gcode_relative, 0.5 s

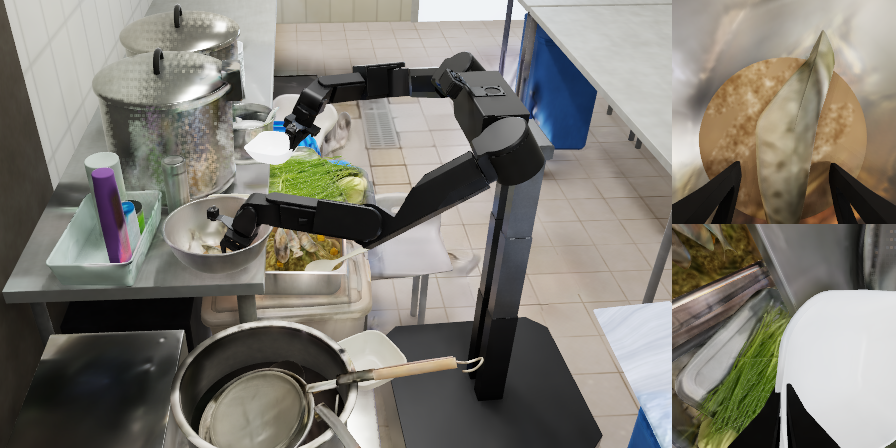R 470 -363 129, 39 0 -92, 80 -49 34, 3. L 661 20 24, 42 -10 -90, -37 -93 -7, 61. Camera 553 1565 1164, -9 -82 -56, -99 11 0

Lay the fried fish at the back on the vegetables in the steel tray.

T1 G91 G1 X0.0 Y0.0 Z0.0 A0.0 B0.0 C0.0 S0.0
T2 G91 G1 X8.3 Y-1.9 Z8.2 A-4.4 B-2.5 C-5.5 S61.7
